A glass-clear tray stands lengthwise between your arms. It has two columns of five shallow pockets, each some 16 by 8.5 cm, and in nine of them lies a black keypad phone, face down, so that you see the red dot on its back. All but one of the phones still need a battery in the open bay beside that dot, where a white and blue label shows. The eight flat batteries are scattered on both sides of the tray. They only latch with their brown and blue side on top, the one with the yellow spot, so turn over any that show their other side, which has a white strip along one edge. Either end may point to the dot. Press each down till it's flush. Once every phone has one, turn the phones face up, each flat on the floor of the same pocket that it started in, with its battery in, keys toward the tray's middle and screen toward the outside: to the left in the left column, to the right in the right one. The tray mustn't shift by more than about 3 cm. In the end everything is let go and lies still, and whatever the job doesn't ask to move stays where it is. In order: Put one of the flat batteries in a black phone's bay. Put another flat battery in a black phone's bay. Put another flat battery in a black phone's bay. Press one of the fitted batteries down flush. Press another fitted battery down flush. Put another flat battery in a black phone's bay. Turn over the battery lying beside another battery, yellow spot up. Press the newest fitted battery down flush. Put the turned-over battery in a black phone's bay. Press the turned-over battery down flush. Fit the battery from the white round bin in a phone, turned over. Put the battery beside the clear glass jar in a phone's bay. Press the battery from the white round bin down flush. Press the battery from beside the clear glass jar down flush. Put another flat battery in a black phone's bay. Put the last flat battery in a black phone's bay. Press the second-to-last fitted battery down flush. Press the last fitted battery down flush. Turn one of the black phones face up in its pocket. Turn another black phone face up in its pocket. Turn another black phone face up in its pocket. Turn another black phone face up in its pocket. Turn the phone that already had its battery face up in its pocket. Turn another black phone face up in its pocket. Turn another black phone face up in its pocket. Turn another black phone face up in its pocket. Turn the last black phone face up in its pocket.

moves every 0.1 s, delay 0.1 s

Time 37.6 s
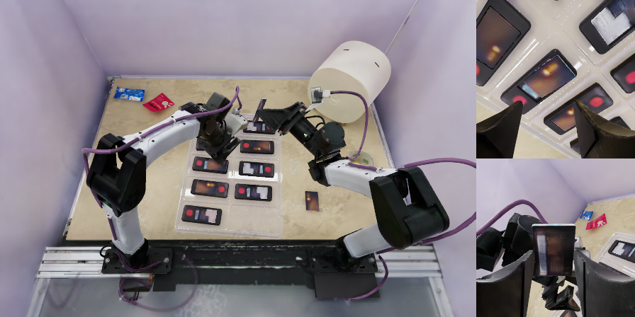C561 R522645372431477568535572560044 L489694359529594517556497417057

L514487496504559492500
L514490497503555492500
L512497496502551493500
L509502494500539495500
L507502493499530496500
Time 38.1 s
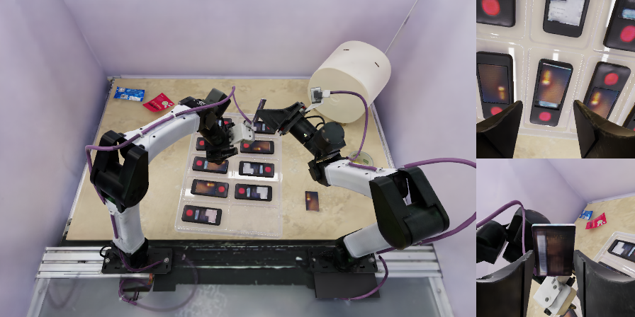C561 R522645372431477568536572560044 L491694359539592498498499400057

L506499495499519496500
L506497497499511496500
L505496498498506496500
L505496498497503496500
L504496498497502496500
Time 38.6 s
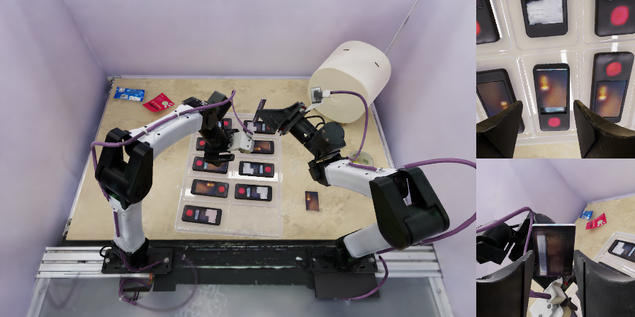C561 R522645372431477568535572560044 L491696358539592493482500402057

L504495498497501496500
L504495498497500497500
L504495498497500497500
L504495498497500497500
L504495498497500497500
